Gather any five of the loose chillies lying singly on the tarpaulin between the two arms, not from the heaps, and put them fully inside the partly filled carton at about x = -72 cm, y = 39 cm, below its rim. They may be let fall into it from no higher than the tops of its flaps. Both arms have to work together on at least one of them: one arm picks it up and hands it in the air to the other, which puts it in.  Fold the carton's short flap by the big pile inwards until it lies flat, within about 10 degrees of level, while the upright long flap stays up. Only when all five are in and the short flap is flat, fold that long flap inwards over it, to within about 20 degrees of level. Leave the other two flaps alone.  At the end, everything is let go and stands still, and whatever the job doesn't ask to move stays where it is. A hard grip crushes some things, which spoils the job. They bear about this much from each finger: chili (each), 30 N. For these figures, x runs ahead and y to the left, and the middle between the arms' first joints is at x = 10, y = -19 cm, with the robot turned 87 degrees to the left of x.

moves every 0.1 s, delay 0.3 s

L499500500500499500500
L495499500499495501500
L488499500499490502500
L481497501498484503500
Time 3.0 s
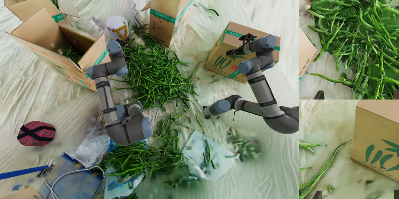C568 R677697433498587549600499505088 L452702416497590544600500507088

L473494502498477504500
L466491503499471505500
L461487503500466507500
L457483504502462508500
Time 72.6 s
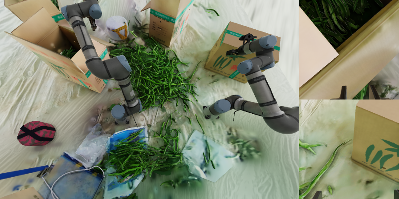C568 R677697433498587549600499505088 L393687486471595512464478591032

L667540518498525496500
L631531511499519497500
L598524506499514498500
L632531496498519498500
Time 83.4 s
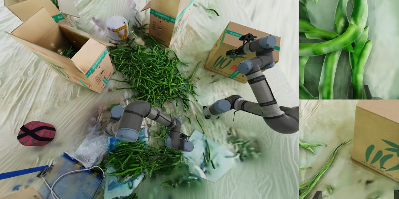C568 R677697433498587549600499505088 L574800253500600500600500492016

L511495495
L510490496
L508485498
L507481500
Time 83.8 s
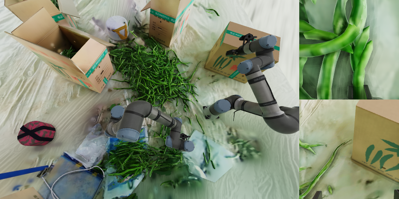C568 R677697433498587549600499505088 L575800252499600500600501492016

L506478501
L506477506
L506478510
L506479513
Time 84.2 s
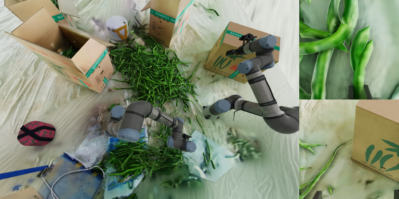C568 R677697433498587549600499505088 L577797252499600501600501492016

L506480515
L506480516
L506480517
L506481518
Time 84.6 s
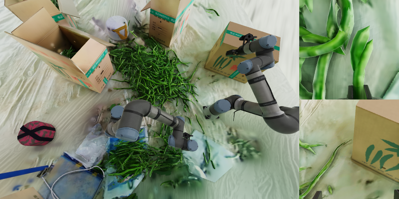C568 R677697433498587549600499505088 L578793255499600500600501492016

L505482516
L504486511
L502490507
L502493503
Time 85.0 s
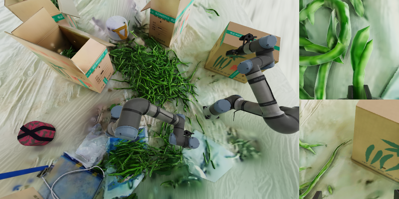C568 R677697433498587549600499505088 L580789259499600500600501492016

L501495501
L501496500
L501496500
L501497500
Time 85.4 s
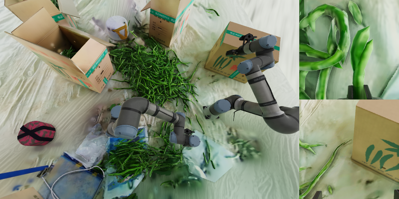C568 R677697433498587549600499505088 L580787261499600500600501492016

L501498500
hold
hold
hold
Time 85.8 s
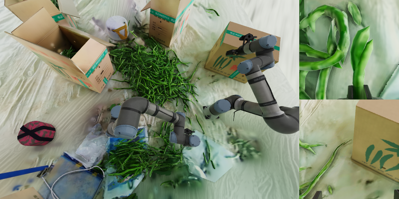C568 R677697433498587549600499505088 L580786261499600500600501492016

hold
L503499505500499499500
L513494522500496499500
L527488548501491499500
L542479582501485498500
L554469620502479498500
L544474603502482498500
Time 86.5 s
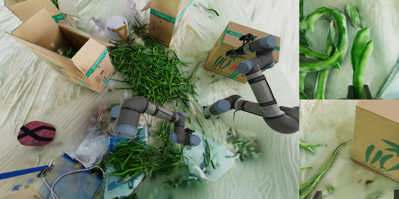C568 R677697433498587549600499505088 L582785263500600500600500494016

L546467632503478498500
L531475600502484498500
L531467635503478498500
L521474605502483499500
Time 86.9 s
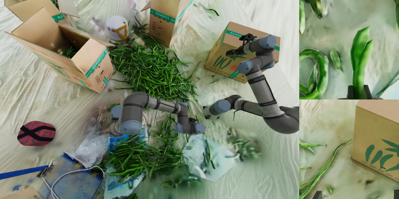C568 R677697433498587549600499505088 L594779288502600502600498510016

L518464645503477498500
L511472614502482499500
L503462655503476499500
L498470621503482499500
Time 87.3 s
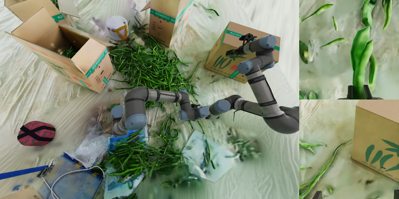C568 R677697433498587549600499505088 L601772317503600504597496525016

L485460660504476499500
L484470624503481499500
L466459659504475499500
L470469622503481499500
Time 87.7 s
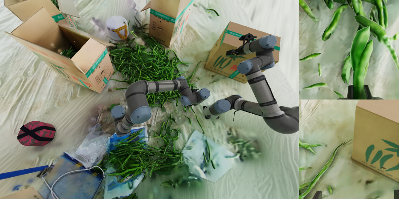C568 R677697433498587549600499505088 L603764350503600507591494542016

L449459652504475500500
L457469616503481500500
L435460641504476500500
L447470607503482500500
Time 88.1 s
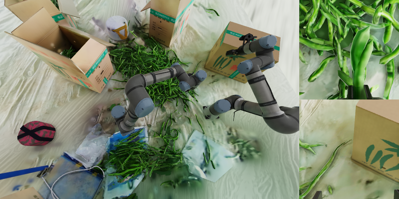C568 R677697433498587549600499505088 L596755384503599510581492558016

L426462626503478500500
L441471594502483500500
L423466608503480501500
L440474580502485501500
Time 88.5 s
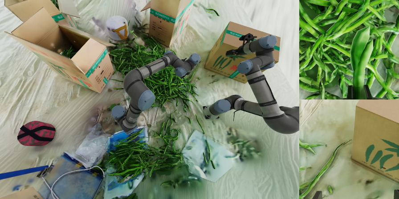C568 R677697433498587549600499505088 L583747414501599514570490571016

L425470588503483501500
L418470586502482501500
L418471581502483501500
L430476565502486501500
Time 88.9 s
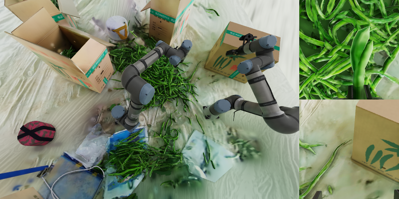C568 R677697433498587549600499505088 L567739438498599516559488580016

L451484543501490501500
L470491525501494500500
L484495513500497500500
L492498506
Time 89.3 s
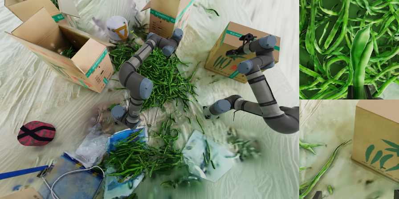C568 R677697433498587549600499505088 L549732456495598517548487587016

L496499502
hold
hold
hold
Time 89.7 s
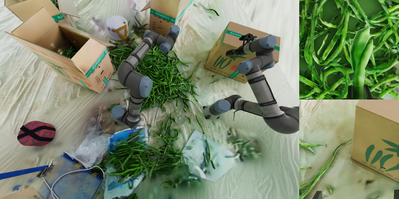C568 R677697433498587549600499505088 L545731459495598517545487588016

hold
L495498504500499500500
L479493517501496500500
L452484536502491501500
L418473557503485501500
L380463574503478502500
L396468561503482502500
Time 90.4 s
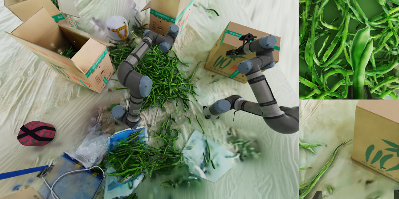C568 R677697433498587549600499505088 L542730461495598517543487589016

L366461566503477502500
L398471547502483502500
L362461551503478502500
L393470537502483502500
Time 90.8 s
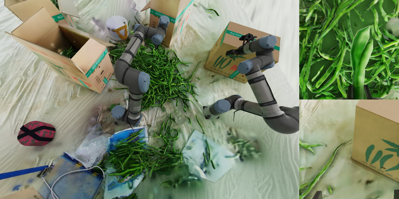C568 R677697433498587549600499505088 L518723477491598518529485595016

L351459539503477503500
L383468528502482502500
L341457524503475503500
L376467516502481502500
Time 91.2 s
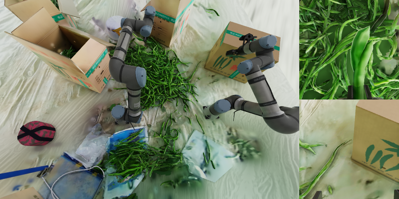C568 R677697433498587549600499505088 L488715489486597518514484598016

L335456507503475503500
L372466502502481503500
L335456489502475504500
L373466487502480503500
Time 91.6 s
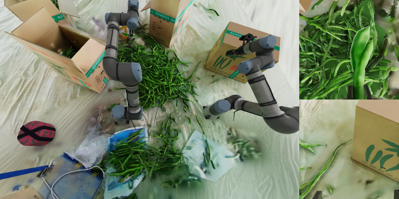C568 R677697433498587549600499505088 L455706494481597517496482598016

L340457471502475504500
L378467474501481503500
L351459456501476504500
L387469464501482503500
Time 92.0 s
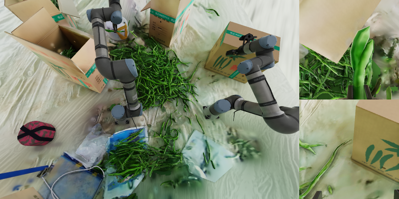C568 R677697433498587549600499505088 L420696493476596515478480596016

L366462446501477504500
L399472456501483503500
L384466440501479503500
L414474453500485502500
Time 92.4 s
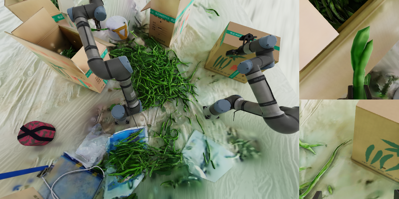C568 R677697433498587549600499505088 L387688484471595511462478590016

L404471440500482503500
L405470434500482503500
L410472434500482503500
L427477443500485503500
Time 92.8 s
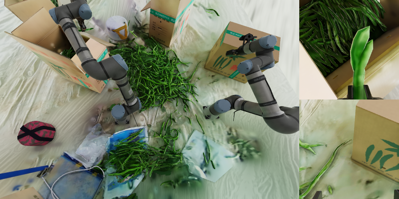C568 R677697433498587549600499505088 L362680472467594507449477583016

L451484460500490502500
L472490476500494501500
L485494487500497501500
L493497494
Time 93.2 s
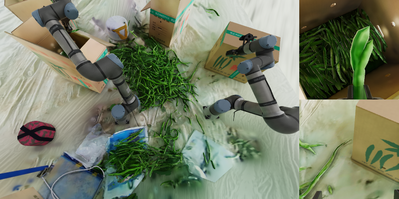C568 R677697433498587549600499505088 L342674457465594502439475575016

L497499497
L498499499
hold
hold
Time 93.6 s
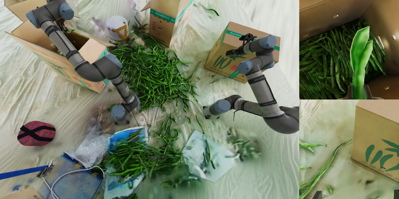C568 R677697433498587549600499505088 L339673454464593501437475574016

hold
hold
hold
hold
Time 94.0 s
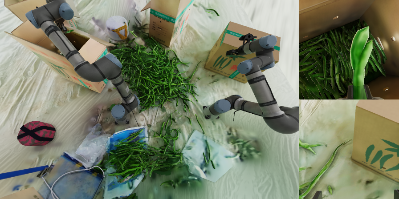C568 R677697433498587549600499505088 L339672454464593501437475574016

hold
hold
hold
hold
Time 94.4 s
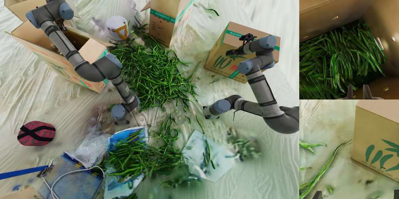C568 R677697433498587549600499505088 L339672454464593501437475574016

hold
hold
hold
L501500500500500500516
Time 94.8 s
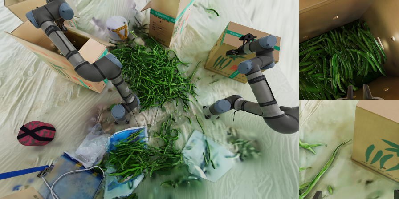C568 R677697433498587549600499505088 L339673454464593501437475574016

L500499500500500500516
L500499500500500500516
L500499499500500500516
L500500500500500500508
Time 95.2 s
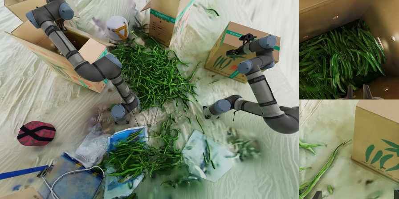C568 R677697433498587549600499505088 L339673454464593501437475574016

hold
hold
R496501501500499500500
R485503506499494499500
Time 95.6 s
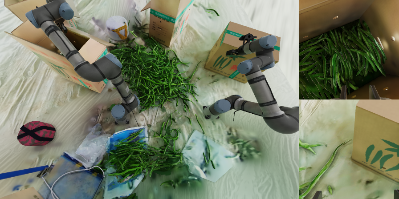C568 R677697433498587549600499505088 L339672454464593501437475574032

R467507512498488497500
R444513518497479495500
R419518522496471494500
R394524522495462492500
R369531517494454490500
R392526511495463492500
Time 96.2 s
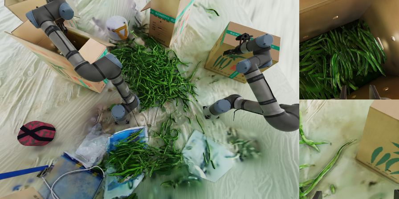C568 R668699436495589546599497517088 L339673454464593501437475574032

R375531501495458491500
R358537488495452490500
R384531487496461492500
R363539471496453490500
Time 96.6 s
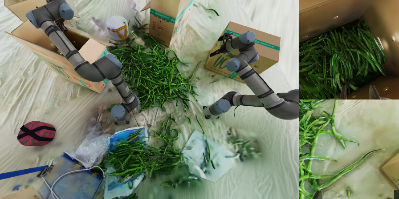C568 R640706440487591539587492549088 L339673454464593501437475574032

R399529474497465493500
R376539455497456491500
R406530462498467493500
R382541439498457491500
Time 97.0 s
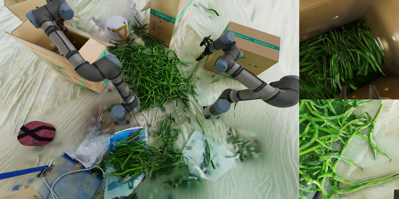C568 R609715436482594529563488577088 L339673454464593501437475574032

R410532450498467493500
R388543423498456491500
R415534437499466493500
R397546408499456491500
